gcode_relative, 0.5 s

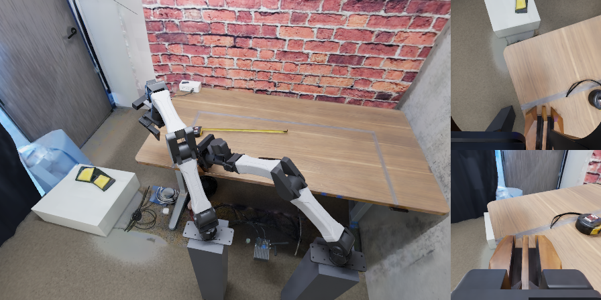R 327 371 47, 37 85 -39, 92 -40 0, 8. L 329 526 202, 11 32 -94, 94 -35 -1, 73. Camera -404 101 946, 67 13 -73, 19 -98 0

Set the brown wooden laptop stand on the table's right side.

T1 G91 G1 X1.4 Y-1.7 Z0.6 A0.2 B0.2 C0.0 S0.0
T2 G91 G1 X0.0 Y0.0 Z0.0 A0.0 B0.0 C0.0 S74.0
